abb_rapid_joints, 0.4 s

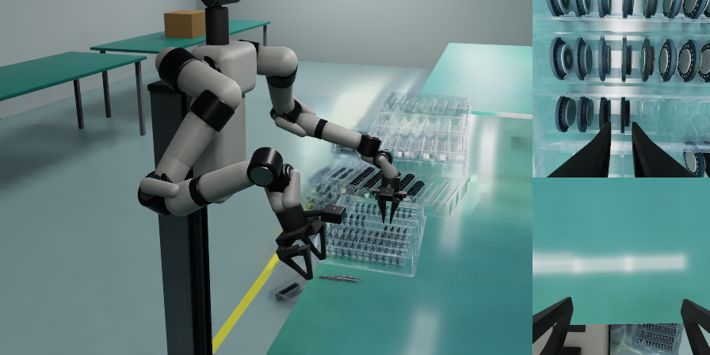R joints 21 36 33 -140 65 89 19, 411 -331 229, 46 1 -89, 1 -100 0, 89. L joints 10 48 1 -101 -33 2 -76, 437 328 63, 3 -24 -97, -100 -8 -1, 17. Torso joints 709. Base. Camera 745 -1402 830, -36 87 -34, 92 38 0
T_ROB_R: MoveAbsJ [20.9,36.3,32.5,-139.7,64.5,89.2,19.3], vmax, fine, tool0;
T_ROB_R: g_MoveTo 89.0;
T_ROB_L: MoveAbsJ [9.5,47.6,1.0,-101.3,-32.7,2.3,-75.6], vmax, fine, tool0;
T_ROB_L: g_MoveTo 17.3;
Set_torso [709.0];
Set_base [0.0,0.0,0.0];

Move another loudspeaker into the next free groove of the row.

T_ROB_R: g_MoveTo 89.6;
T_ROB_L: MoveAbsJ [9.6,47.5,0.9,-101.1,-32.8,2.1,-75.6], vmax, fine, tool0;
T_ROB_L: g_MoveTo 18.0;
